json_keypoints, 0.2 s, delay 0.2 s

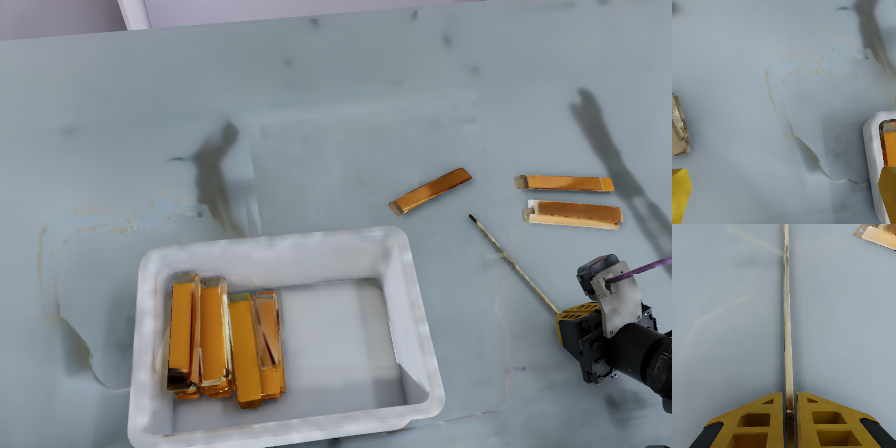R 247 -303 16, 71 39 -59, 48 -88 0, 3. L 271 350 305, 47 -1 -88, -1 -100 0, 93. Camera -115 -2 703, 60 -2 -80, -2 -100 1
{"right": {"points": [162.3, -349.3, 86.9, 241.7, -292.8, 15.9, 252.6, -312.7, 16.0]}, "left": {"points": [214.7, 350.7, 410.7, 269.8, 293.0, 304.8, 271.4, 406.0, 304.3]}}

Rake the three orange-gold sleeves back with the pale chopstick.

{"right": {"points": [158.7, -347.9, 85.6, 238.0, -291.3, 14.7, 247.8, -308.7, 14.7]}, "left": {"points": [214.5, 350.7, 410.7, 269.6, 292.9, 304.8, 271.2, 405.9, 304.3]}}
